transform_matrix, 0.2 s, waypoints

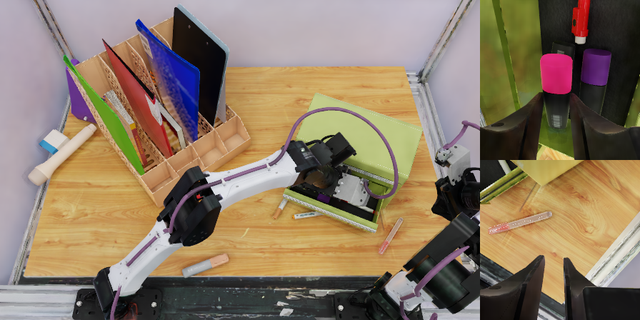R 207 -441 147, 47 35 -81, 59 -81 -1, 21. L 309 -194 74, 23 -48 -85, -83 37 -43, 27. Camera -167 7 972, 51 1 -86, 2 -100 -1
right matrix: 0.660 0.587 0.468 0.207 0.471 -0.809 0.352 -0.441 0.585 -0.012 -0.811 0.147; gripper: 0.021
left matrix: -0.515 -0.827 0.225 0.309 -0.799 0.368 -0.476 -0.194 0.311 -0.425 -0.850 0.074; gripper: 0.027

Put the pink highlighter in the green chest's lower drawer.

right matrix: 0.661 0.587 0.468 0.207 0.469 -0.809 0.353 -0.441 0.586 -0.014 -0.810 0.147; gripper: 0.022
left matrix: -0.508 -0.833 0.219 0.308 -0.806 0.370 -0.463 -0.191 0.304 -0.411 -0.859 0.071; gripper: 0.000
